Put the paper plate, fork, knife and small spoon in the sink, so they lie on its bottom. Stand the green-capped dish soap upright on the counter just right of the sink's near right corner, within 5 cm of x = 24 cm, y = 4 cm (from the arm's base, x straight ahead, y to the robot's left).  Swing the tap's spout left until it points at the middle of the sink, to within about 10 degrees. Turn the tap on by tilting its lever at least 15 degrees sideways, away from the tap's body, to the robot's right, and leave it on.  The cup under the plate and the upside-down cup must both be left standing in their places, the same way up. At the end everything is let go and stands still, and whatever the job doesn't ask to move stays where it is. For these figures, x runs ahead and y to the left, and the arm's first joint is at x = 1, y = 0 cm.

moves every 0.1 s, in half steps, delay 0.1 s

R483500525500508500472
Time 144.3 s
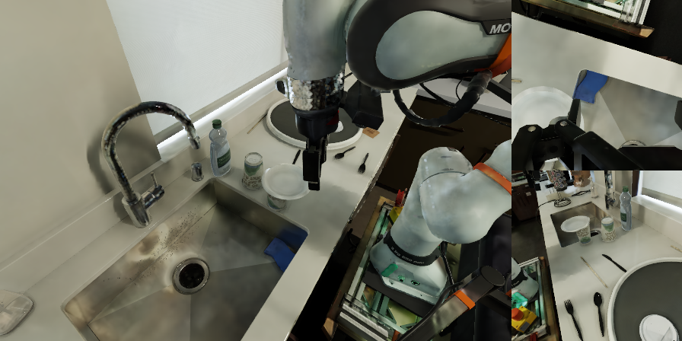C544 R533595343518598493467499406088e638532329

R465502549499516497472
R449502572499524497475
R435500587499528497486
R428496592499530497500
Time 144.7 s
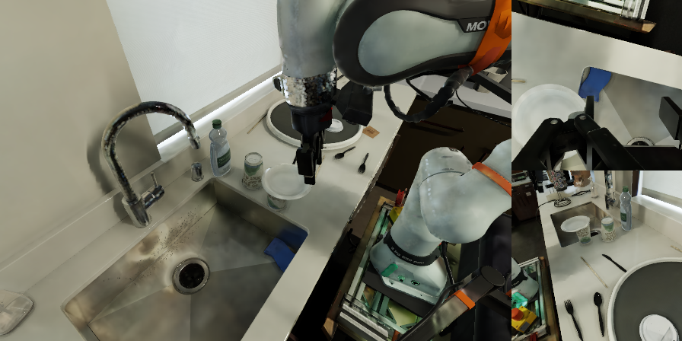C544 R531596349518598491461499408062e635531329

R424494590499532497500
R424494590500532496500
R424492590502532497500
R423494589502534497500
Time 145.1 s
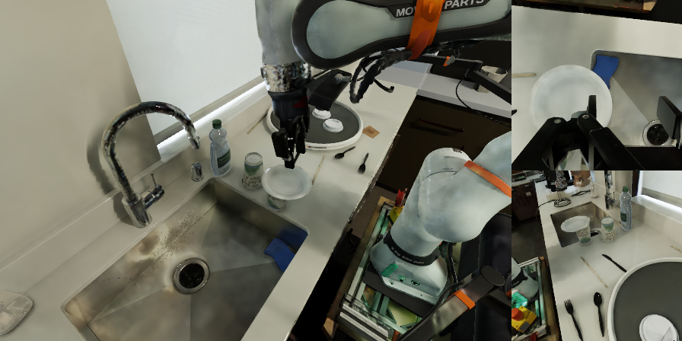C544 R522597361517598487448498415060e624527333

R423494589502534497500
R423494589500534496500
R423494591500536496500
R422496590499536497500
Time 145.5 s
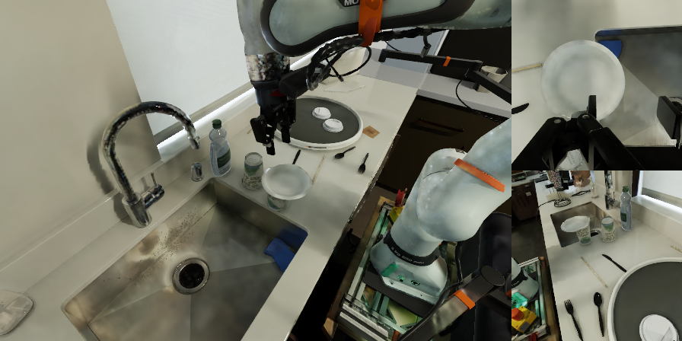C544 R513598372516597484435498424060e613525339

R421496592499538497500
R422496590499538497500
R420496589499540497500
R420498589499540497500
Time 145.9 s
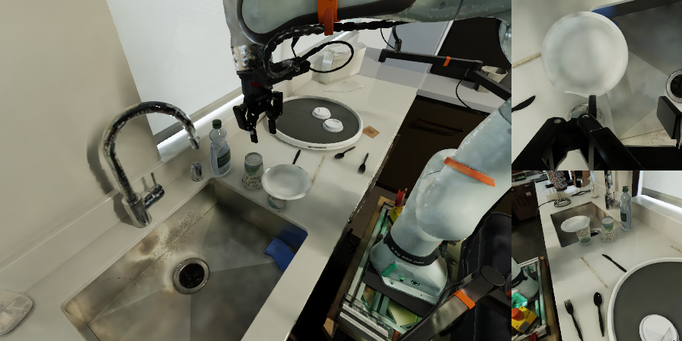C544 R504598384514597480422499437060e602525346

R418498588499542497500
R419498587498542496500
R417498586498544496500
R419498584497544498500
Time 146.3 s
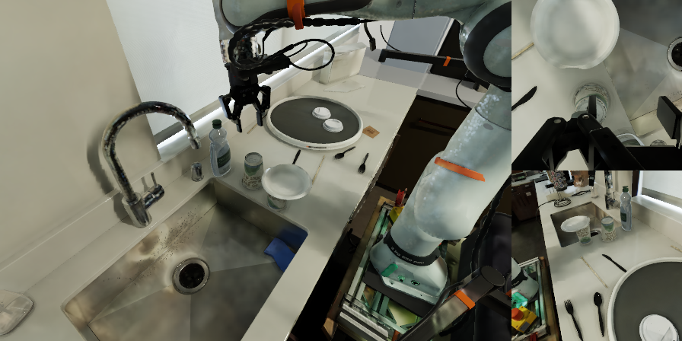C544 R495599396511597477412500453060e592527355

R418498581495546497500
R419496579494546499500
R418496577491546499500
R423496573491544499500
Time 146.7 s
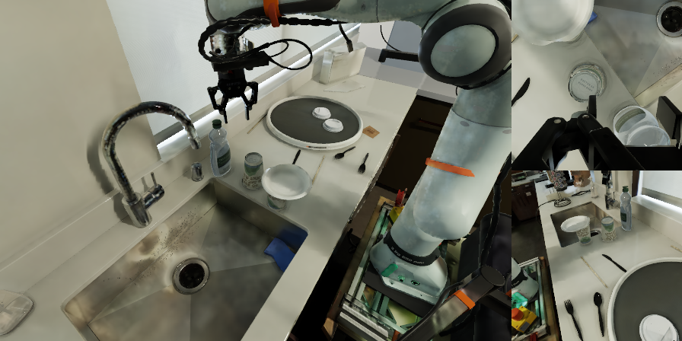C544 R485601408507597476404500473060e582531363

R430496565489542498500
R442494553492534498500
R451492543492530498500
R458490535492526498500
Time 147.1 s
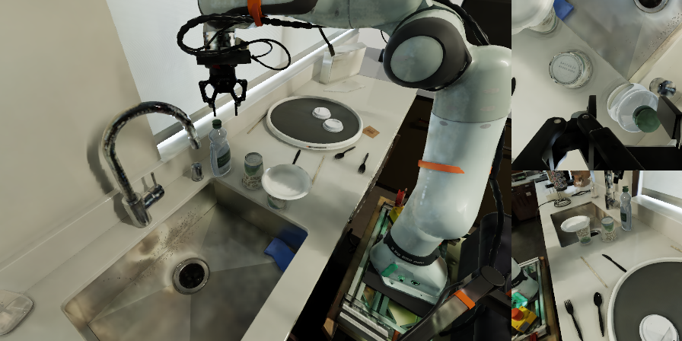C544 R476602418502596473400499492060e574537370

R465488528494522499500
R471488525494518499500
R477488519494516499500
R481488516494514499500
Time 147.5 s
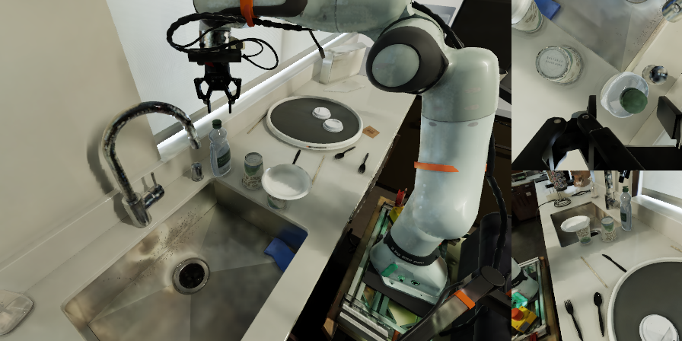C544 R471603422499596472400500501060e570541374

R482490515494514499500
R487490511494510499500
R487490511494510499500
R488490509493510500500
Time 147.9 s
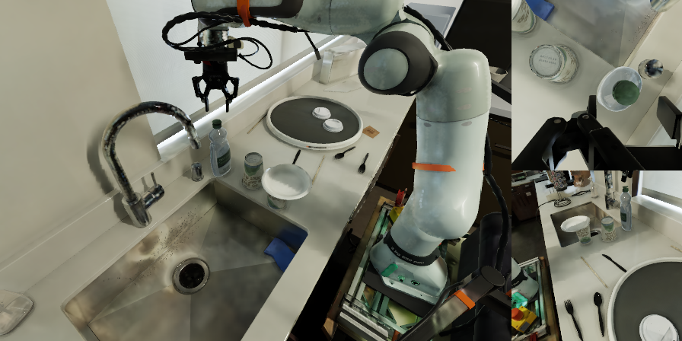C544 R469603424498596472400500506060e568543376

R489488507495508501500
R493488503496506500500
R496488502496504500500
R498488499496504500500
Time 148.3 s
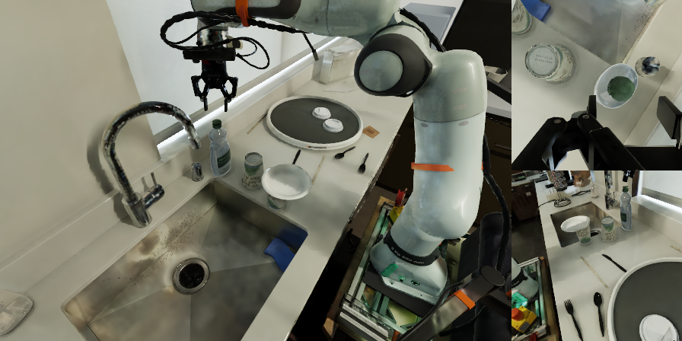C544 R468603426497596471400500508060e567544377

R498488499496504500500
R498490499496504500500
R498490499
R498494499
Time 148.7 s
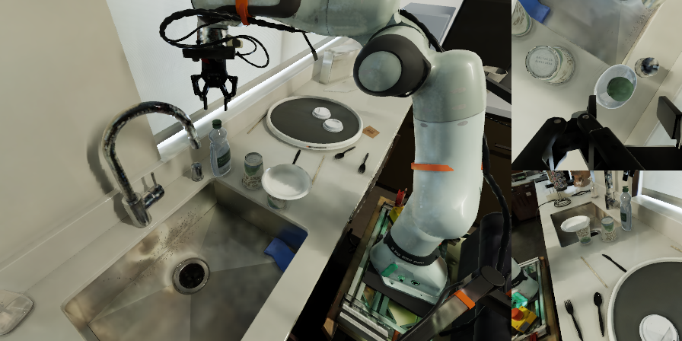C544 R468602425497595470400500509060e567544377

hold
hold
hold
hold
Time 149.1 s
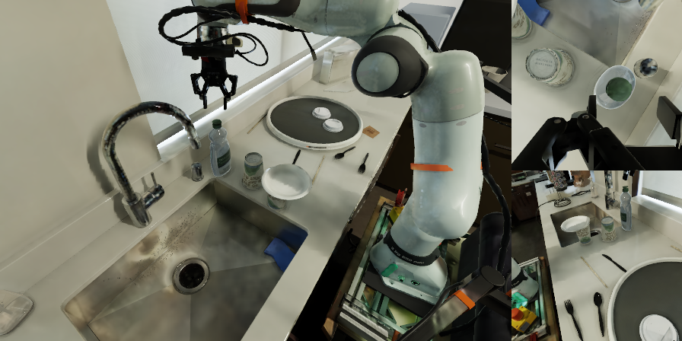C544 R468601425497595469400500510060e566545378

hold
R500522496
R502540492
R502548489
R500552488
R498548487
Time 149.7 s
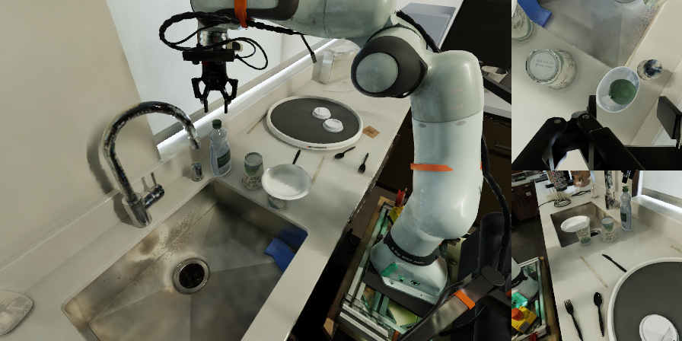C544 R468605425498595468401502510060e566545378

R498542487
R498534487
R500528488
R502524489
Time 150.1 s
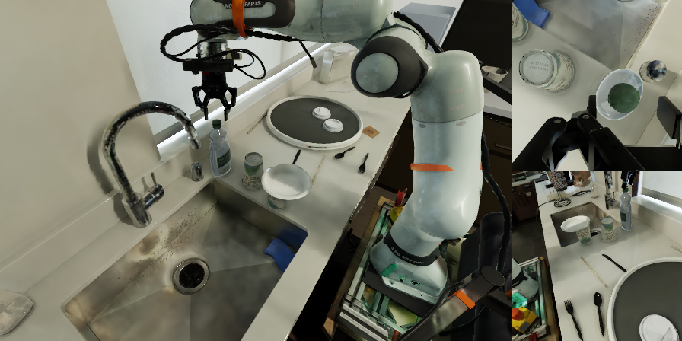C544 R468611424499595468401502510060e566545377

R503522488
R503522488
R505518489
R505510489
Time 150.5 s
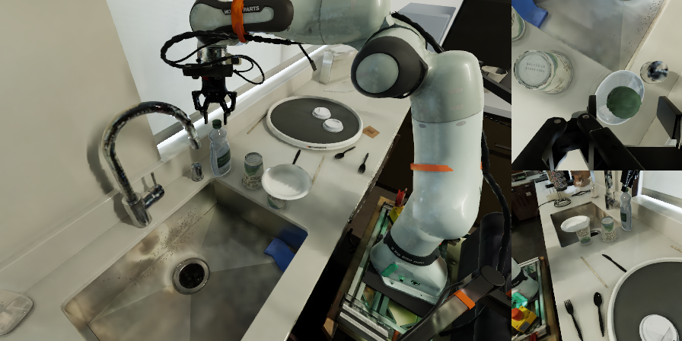C544 R467614423499595468401502511060e566545377

R506506490504498505500
R505502491504498505500
R507500492504498505500
R507500492504498505500
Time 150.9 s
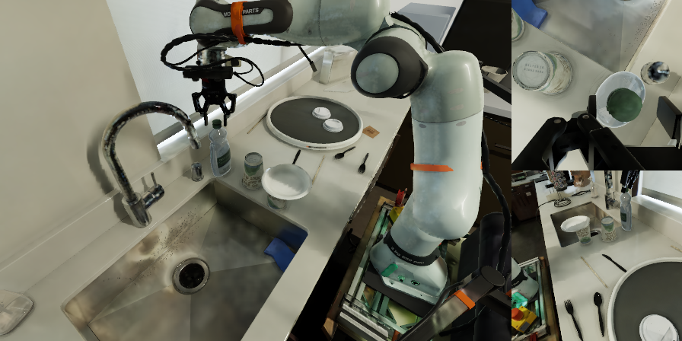C544 R467615423499595468401502511060e566545377

R508502491
R512508488
R512514491
R510518495
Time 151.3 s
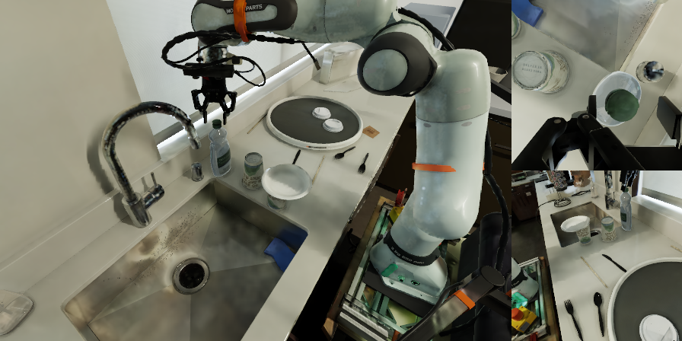C544 R467613422496595470401499511060e568543375

R505514499
R501508503
R498502503
R497498505
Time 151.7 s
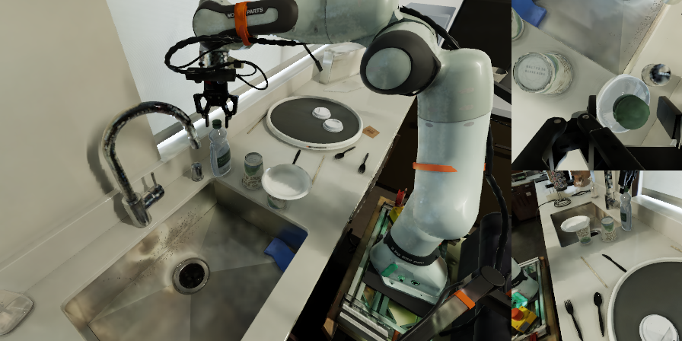C544 R468616421497595469400500510060e569542375

R497496505
R497496505
R497496505
R495496504
R495498504
R496498502
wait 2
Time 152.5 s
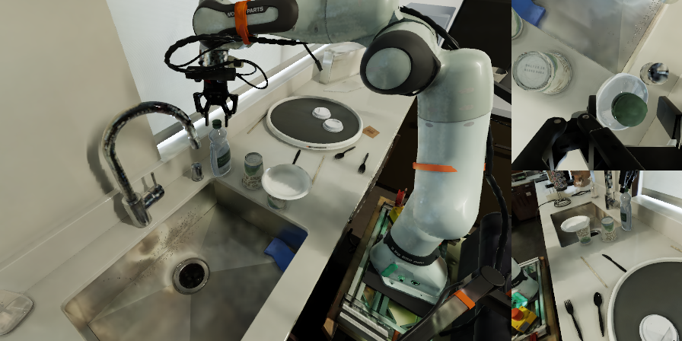C544 R468615422497595470400500510060e569542375

hold
R500504500
hold
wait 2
R501500498498500499460
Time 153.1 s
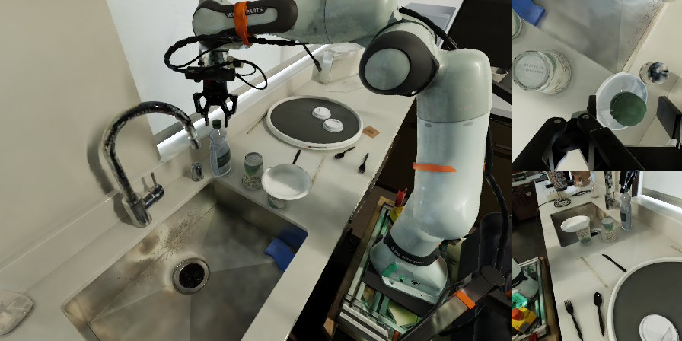C544 R468615422497595469400500510060e568542375

R501498498498500499460
R503498499498500499460
R503498499500500500460
R501498498500500500463
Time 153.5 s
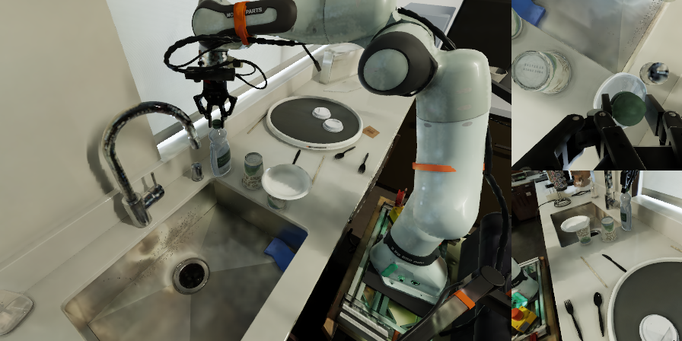C544 R468615422497595469400500510033e568543375

R501500498500500500471
R501500498500500500472
R501500498500500500472
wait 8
R501470498
R502440497
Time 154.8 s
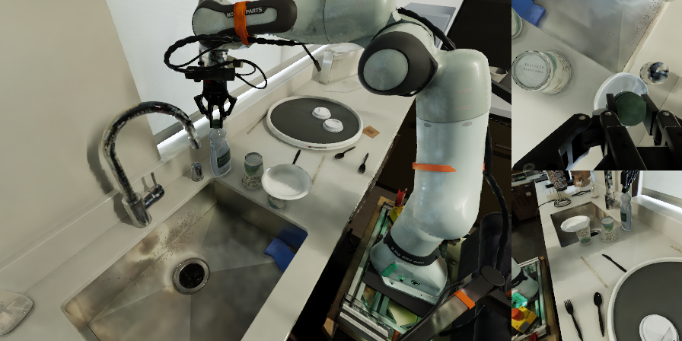C544 R468615422497595469400500510029e568543375

R501394491
R499356486
R509338473
R517332464
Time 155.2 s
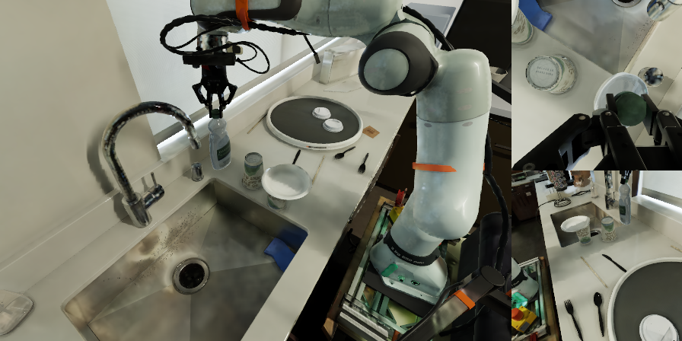C544 R469602421498595468400500508029e568542375

R540346449
R558362439
R569394441
R573420441501506498490
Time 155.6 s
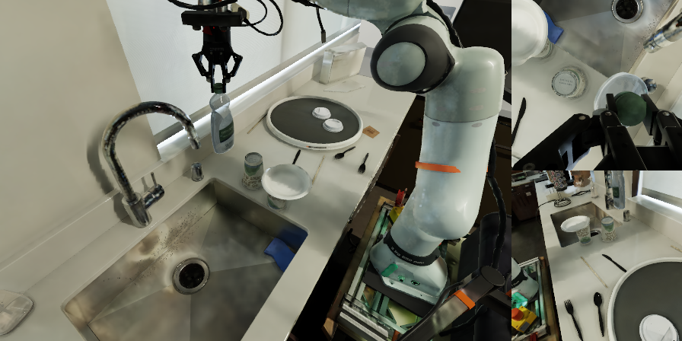C544 R475579414497595469400500507029e572538372

R578448445501506498490
R584464446499506497490
R591476447499508497490
R595480448498508499490
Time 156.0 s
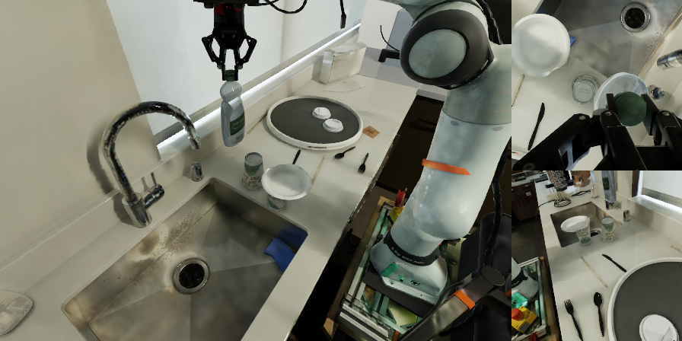C544 R485569407498595469400500507029e581532365

R601484449500506500490
R604488449
R607492448
R607496451
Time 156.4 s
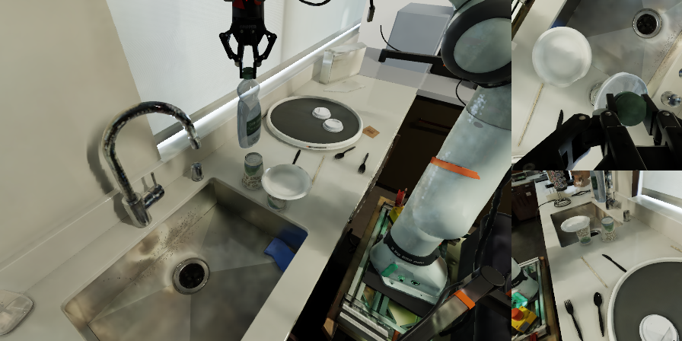C544 R497565401499595469400501508029e592528358

R609500452499498502490
R608504453
R607508455500496504490
R606512457500496504490
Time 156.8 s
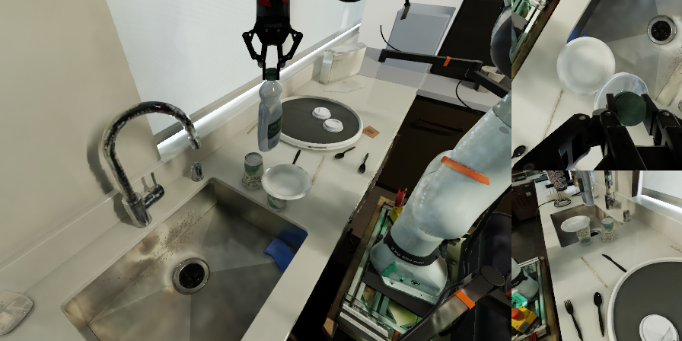C544 R511564394500595469400502507029e604525349

R608514458501494503490
R607516459501494503490
R606518461502494504490
R606522464502494504490
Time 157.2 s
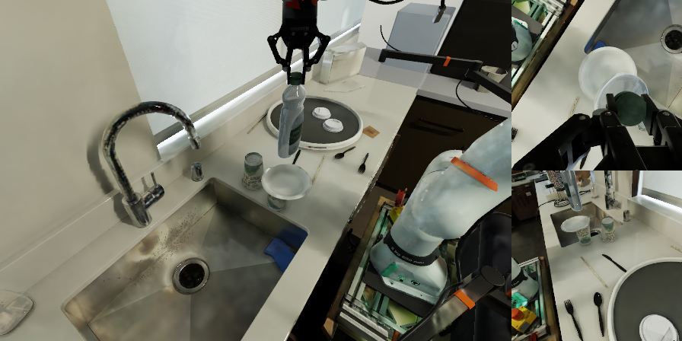C544 R524564388500595468400502504028e615525340

R606526464503492502490
R607530467504492500490
R606534468506490501490
R605538470506490501490
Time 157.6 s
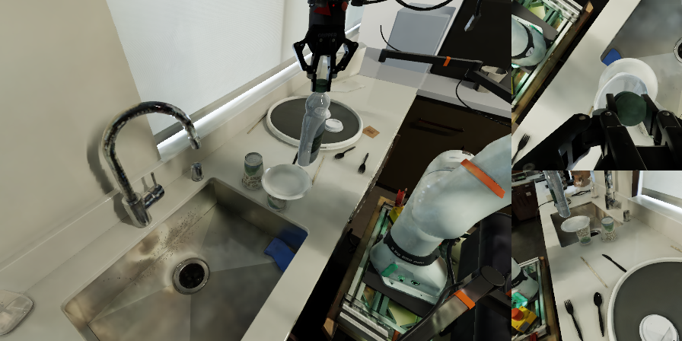C544 R538565381501594467400501500028e625527333

R605544470506490501490
R602550471506490501490
R595560471506488501490
R589570472506486501490
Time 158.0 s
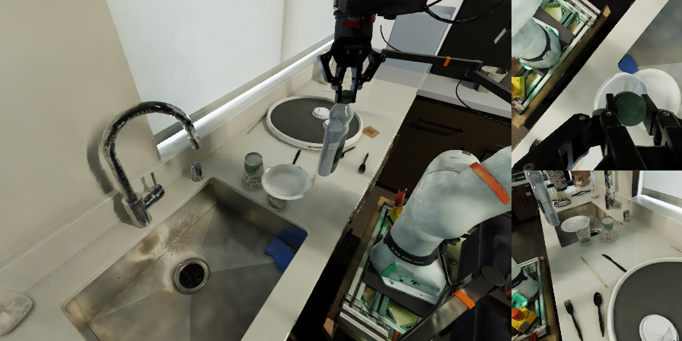C544 R551570376502594467400501494028e635532325

R574584475506484501490
R561596476506484501490
R538604483506484501490
R517612492508486502490
